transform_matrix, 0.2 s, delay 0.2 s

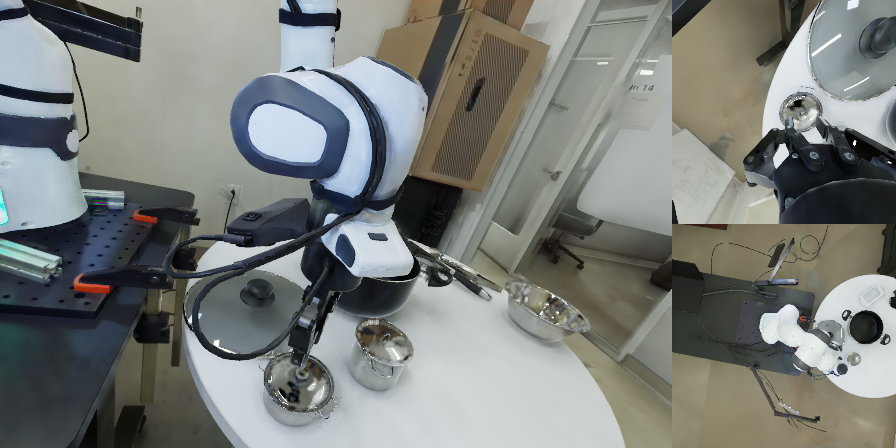R 400 -190 98, 0 1 -100, 51 86 1, 44. Camera 278 -511 411, 30 88 -37, 94 -20 28
matrix: -0.859 0.512 0.003 0.400 0.512 0.859 0.005 -0.190 0.000 0.006 -1.000 0.098; gripper: 0.044

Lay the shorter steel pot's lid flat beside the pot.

matrix: -0.857 0.515 -0.002 0.401 0.515 0.857 0.007 -0.189 0.006 0.005 -1.000 0.060; gripper: 0.043
